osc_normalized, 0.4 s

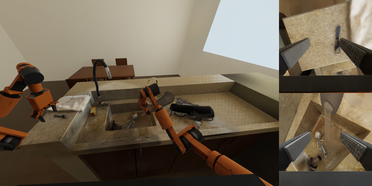R 609 -52 230, 49 -7 -87, -70 -62 -34, 72. L 465 560 351, 5 27 -96, 99 -16 1, 73. Base. Camera 53 0 792, 83 -2 -56, -3 -100 -1

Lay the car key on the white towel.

[0.000, 0.000, 0.000, 0.000, 0.000, 0.000, -0.98, 0.000, 0.000, 0.000, 0.000, 0.000, 0.000, -1.00, 0.100, -0.037, -0.007]
